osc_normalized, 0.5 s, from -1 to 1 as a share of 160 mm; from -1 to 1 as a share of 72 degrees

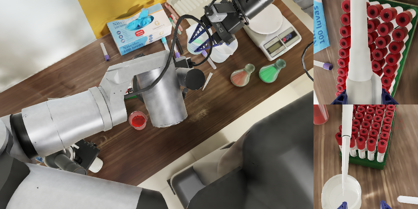R 361 -35 149, 2 78 -62, 100 -3 0, 33. L 344 156 152, 45 -9 -89, -89 11 -45, 33. Camera 109 235 759, 23 -13 -97, -48 -88 0

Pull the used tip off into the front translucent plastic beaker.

[0.033, 0.158, -0.043, 0.008, 0.002, 0.017, 0.38, 0.136, 0.167, 0.007, 0.005, -0.095, 0.026, 1.00]
